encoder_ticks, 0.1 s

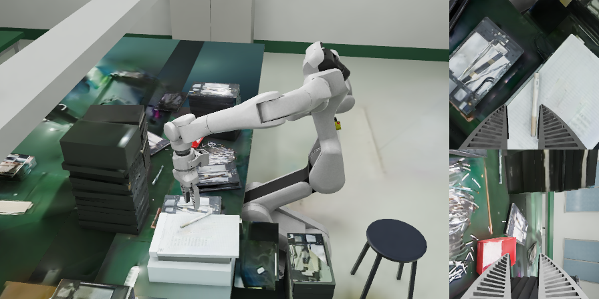R joints -115 -23 -16 -145 -89 -32 27, 452 -222 183, 94 -6 -34, 34 -2 94, 43. L joints -66 64 158 -91 -10 -30 -68, 433 410 196, -8 -2 -100, -74 68 5, 49. Camera 131 1625 1294, 12 -82 -56, -99 -14 0
742,1784,1871,399,1035,1689,2351,43,1294,2777,3842,1015,1934,1703,1280,49

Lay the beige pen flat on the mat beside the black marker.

742,1784,1871,399,1035,1689,2351,44,1281,2791,3853,1013,1953,1688,1277,50
